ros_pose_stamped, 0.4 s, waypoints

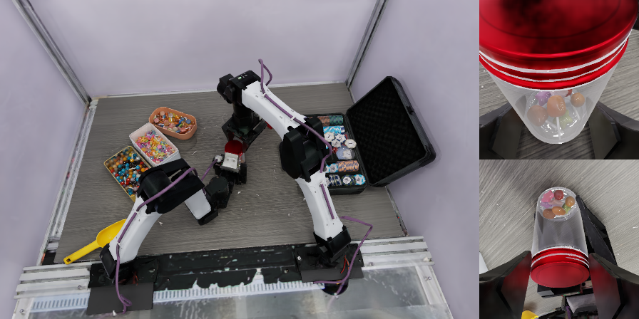R 364 -64 123, 8 -6 -100, -70 -71 -1, 60. L 354 -49 27, 94 -35 -3, -35 -94 0, 64. Camera -194 -40 894, 54 -2 -84, -7 -100 -2
right_pose: {position: {x: 0.3644, y: -0.0636, z: 0.1231}, orientation: {x: 0.925, y: -0.378, z: 0.047, w: 0.013}}
right_gripper: {position: 0.0604}
left_pose: {position: {x: 0.3542, y: -0.0494, z: 0.0272}, orientation: {x: 0.705, y: -0.124, z: 0.687, w: 0.124}}
left_gripper: {position: 0.0640}

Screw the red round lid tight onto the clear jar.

right_pose: {position: {x: 0.3523, y: -0.0588, z: 0.1208}, orientation: {x: 0.933, y: -0.359, z: 0.024, w: 0.017}}
right_gripper: {position: 0.0841}
left_pose: {position: {x: 0.3532, y: -0.0541, z: 0.0267}, orientation: {x: 0.704, y: -0.138, z: 0.685, w: 0.127}}
left_gripper: {position: 0.0531}
